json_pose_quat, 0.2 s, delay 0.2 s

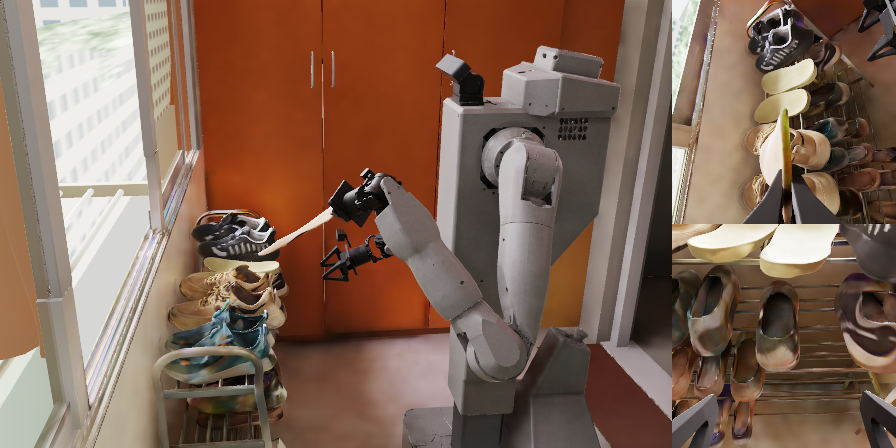R 444 -240 9, 93 0 -38, 0 -100 0, 89. L 441 87 314, 43 -76 -48, -71 3 -70, 4. Base. Camera 572 1660 857, -8 -94 -34, -100 8 0
{"right": {"position": [0.444, -0.240, 0.009], "rotation": [0.001, 0.830, 0.003, 0.558], "gripper": 0.089}, "left": {"position": [0.441, 0.087, 0.314], "rotation": [0.034, 0.473, -0.718, 0.509], "gripper": 0.004}, "base": [0.000, 0.000, 0.000]}

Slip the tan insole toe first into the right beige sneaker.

{"right": {"position": [0.444, -0.241, 0.009]}, "left": {"position": [0.451, 0.065, 0.305], "rotation": [0.046, 0.503, -0.717, 0.481], "gripper": 0.000}, "base": [0.000, 0.000, 0.003]}
